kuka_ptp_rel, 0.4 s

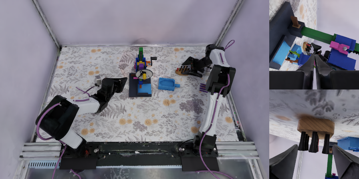R joints -14 146 126 -67 -31 81, 509 -311 42, 17 49 -86, -99 10 -13, 66. L joints -33 89 33 34 -12 -101, 369 77 136, 88 -30 -35, 36 -3 93, 2. Camera -192 20 958, 51 0 -86, -1 -100 0

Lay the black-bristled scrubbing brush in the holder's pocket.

R: PTP_REL {A1 0.07, A2 0.04, A3 0.06, A4 0.09, A5 0.31, A6 -0.02}
R: GRIP(35.1)
L: GRIP(1.7)
